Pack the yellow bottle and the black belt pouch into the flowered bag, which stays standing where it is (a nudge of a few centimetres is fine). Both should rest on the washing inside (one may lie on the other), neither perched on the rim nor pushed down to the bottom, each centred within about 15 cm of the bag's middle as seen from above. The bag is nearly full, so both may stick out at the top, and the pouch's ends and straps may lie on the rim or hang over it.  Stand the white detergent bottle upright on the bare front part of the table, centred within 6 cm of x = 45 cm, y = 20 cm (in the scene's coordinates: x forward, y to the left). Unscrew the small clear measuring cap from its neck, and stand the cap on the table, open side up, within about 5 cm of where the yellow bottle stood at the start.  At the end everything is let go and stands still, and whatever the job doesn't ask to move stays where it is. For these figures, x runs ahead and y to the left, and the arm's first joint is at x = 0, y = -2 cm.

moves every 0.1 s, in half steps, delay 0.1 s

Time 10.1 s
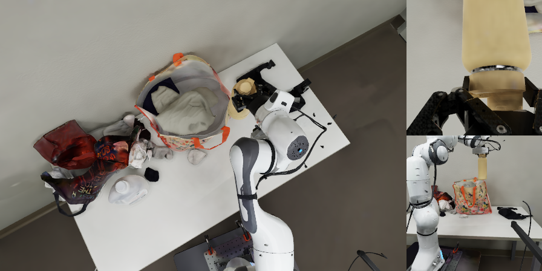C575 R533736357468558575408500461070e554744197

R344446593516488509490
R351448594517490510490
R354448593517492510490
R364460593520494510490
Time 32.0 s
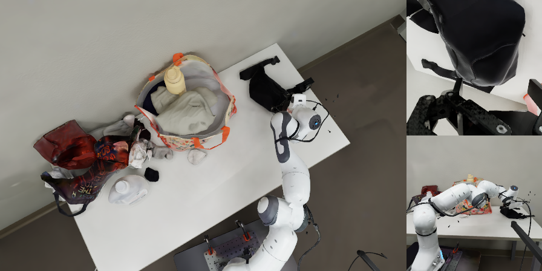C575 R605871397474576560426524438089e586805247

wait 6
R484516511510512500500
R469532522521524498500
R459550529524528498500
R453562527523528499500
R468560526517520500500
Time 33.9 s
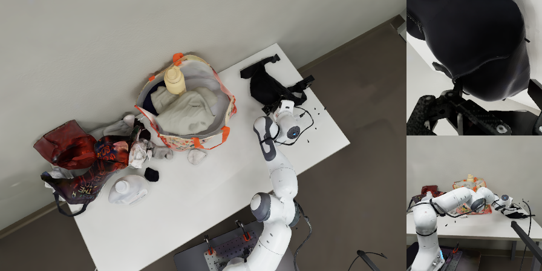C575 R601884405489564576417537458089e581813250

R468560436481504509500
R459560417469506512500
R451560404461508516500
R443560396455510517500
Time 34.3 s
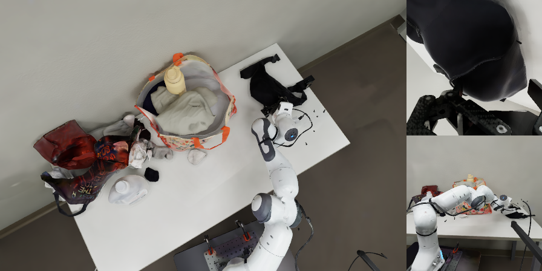C575 R600886400491567573415534459089e580807249

R438552395454510516500
R446526408459510512500
R452504420464510511500
R463494443476508509500
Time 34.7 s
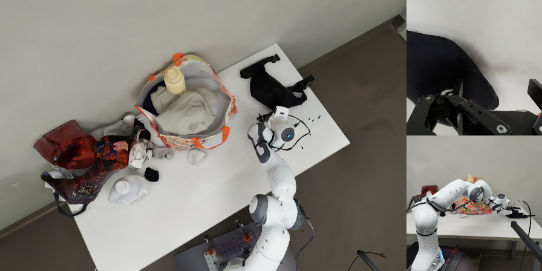C575 R594893388490580559412521457089e577797247

R471494461484504508500
R477498478490502507500
R478504486491502506500
R478504493494500505500
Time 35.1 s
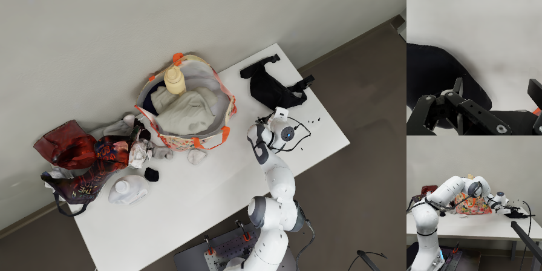C575 R593892383490583556411518458089e575792246

R475502497495500504500
R478500499
R484498501
R493498500
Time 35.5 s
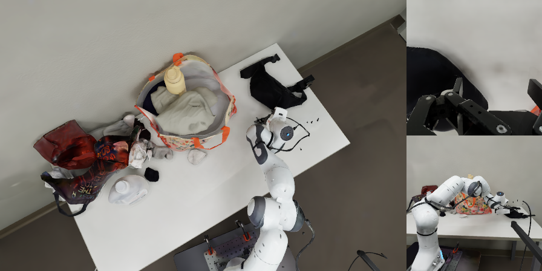C575 R590892383489583554410515458089e575791246

hold
R506500499
R506502499
hold
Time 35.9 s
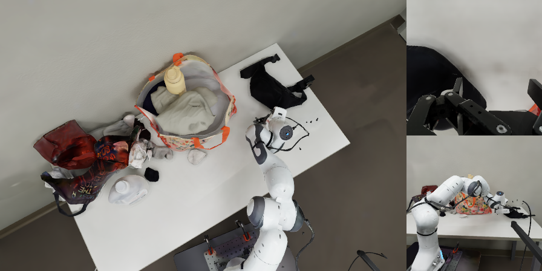C575 R590892383489584554410515458089e575791246

hold
hold
hold
R500470500505506504460
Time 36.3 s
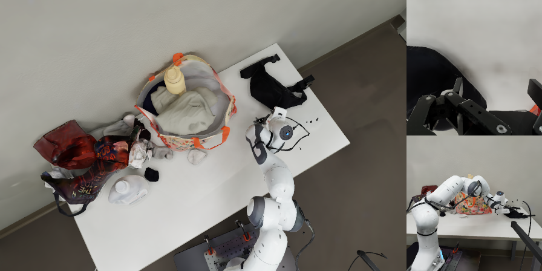C575 R590892383489584554411515458089e575790246

R500440500510512507460
R515406516518524513460
R529382529525536521460
R552404554529544524460
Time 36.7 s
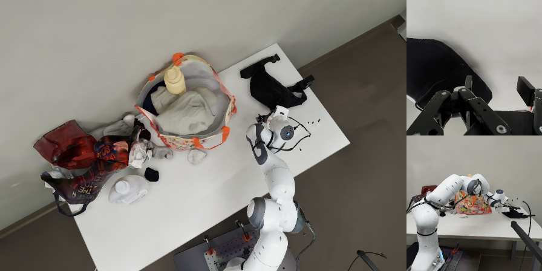C575 R592882385491580559406514467055e575788245

R573434573533548527460
R584470595533546527460
R593494613534546525465
R578514613529534519475
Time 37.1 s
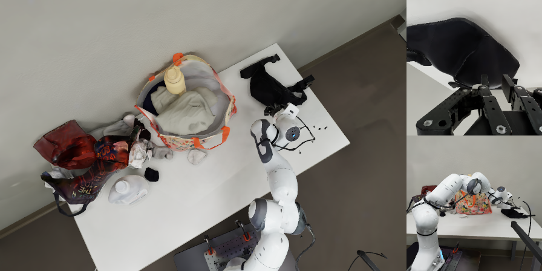C575 R602872393496572570401505490016e576791245

R564528605523524512485
R538526580517514507495
R518516560512508504500
R506506542510504503500
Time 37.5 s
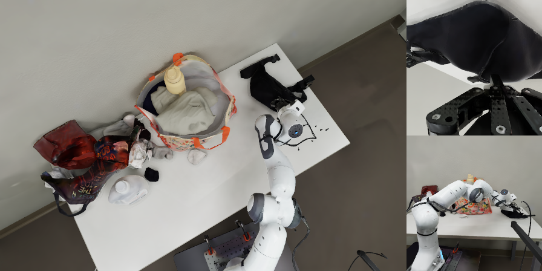C575 R609875403500567574400500500000e576803250

R505500531509502502500
R506500522507502500500
R510502517
R509500514
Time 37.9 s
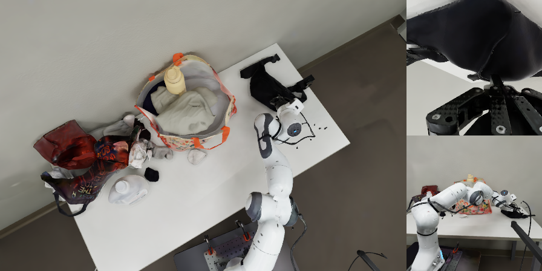C575 R609876405500566575400500500000e575809251

R508492513506502502500
R506484512
R504484508
R502488504
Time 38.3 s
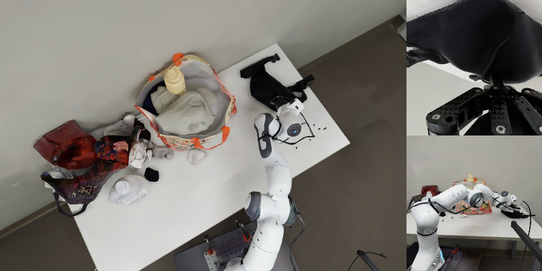C575 R610876407501565576400499502000e575812252

R500494500
hold
hold
hold
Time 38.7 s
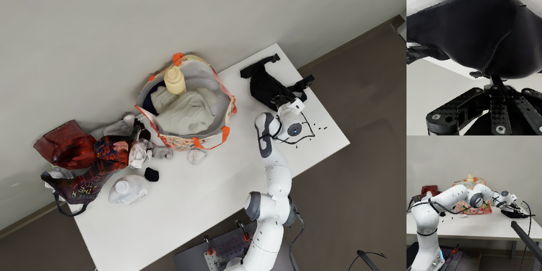C575 R610875407501564577400499501000e575812252

hold
hold
hold
hold
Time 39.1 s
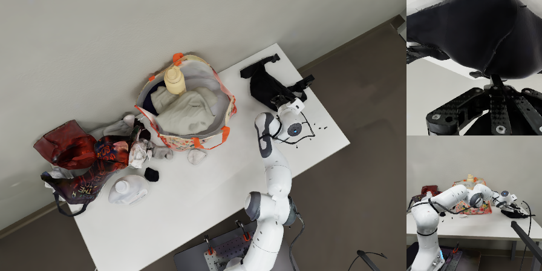C575 R610875407501564577400500501000e575812252

hold
hold
hold
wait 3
R501496498
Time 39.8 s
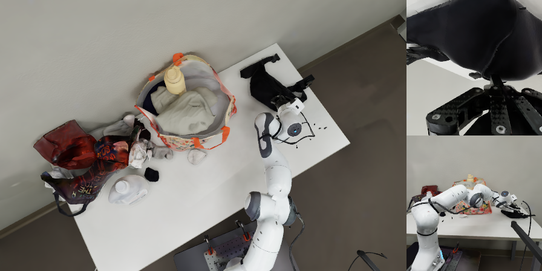C575 R610876407500564577400500501000e575812252

R501496498
R501502498
R501508498
R498512499
R500516500
R499518502
R500518503
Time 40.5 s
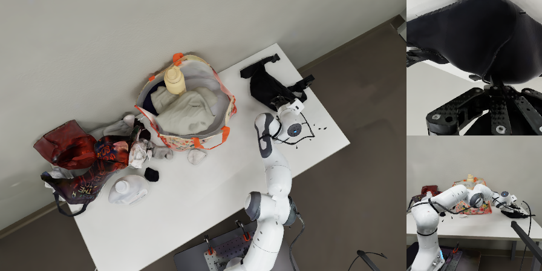C575 R610877406500565576400499501000e575812252

R500522503
R500528503
R500500500
R500500500500500500500
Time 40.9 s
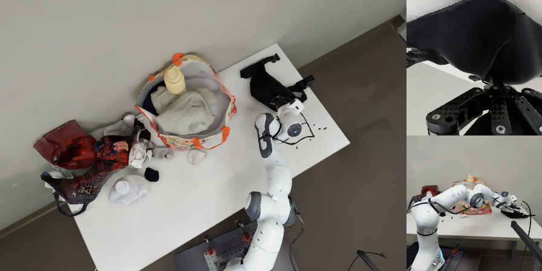C575 R610877406500565576400499501000e575812251

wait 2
R500514500
R500526500
R500524500
R500524500
R499522492
R497522483
R498522476
R497522470
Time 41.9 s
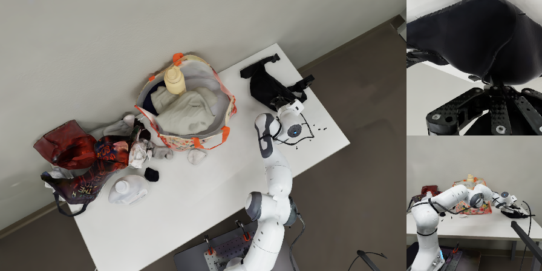C575 R610878406500564577400499500000e576811251

R495522466
R496518472
R496512475
R496508475
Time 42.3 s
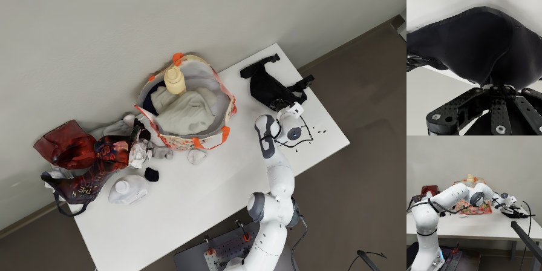C575 R609880402499565576400499500000e577807250

R498502476
R500496483
R502494487
R503492492
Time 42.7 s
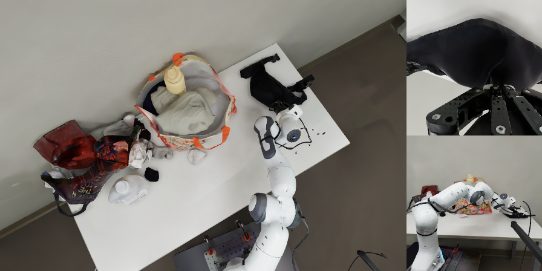C575 R608881400499566576400499500000e578805249

R504492495
R505494496
R506494499
R506496499
